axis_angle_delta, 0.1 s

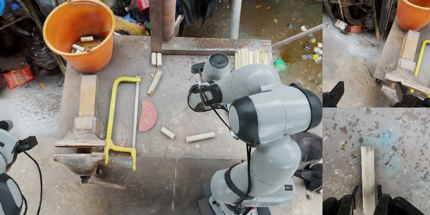R 432 -355 28, 1 0 -100, -7 -100 0, 35. L 344 355 397, 47 -2 -88, 1 -100 3, 90. Camera 3 -8 1372, 31 -10 -95, -30 -95 0

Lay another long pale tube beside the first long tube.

right position: -1.3 0.8 4.9; rotation: -0.01 0.21 -0.98 5.3
